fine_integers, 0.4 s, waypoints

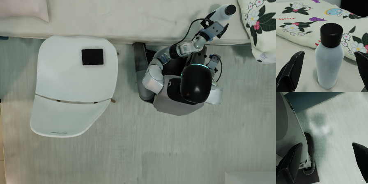R 145 -217 270, 43 -11 -90, -22 -98 2, 78. L 346 -108 689, 86 -49 -16, -50 -87 -1, 77. Camera 95 219 1898, -14 -3 -99, 22 -97 -1
14547,-21666,26967,29830,-3193,6872,7800,34638,-10791,68918,21010,-5669,17825,7694

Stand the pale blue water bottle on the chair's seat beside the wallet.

14551,-21677,26969,29828,-3203,6872,7800,34017,-11791,69567,20615,-5933,17814,7800
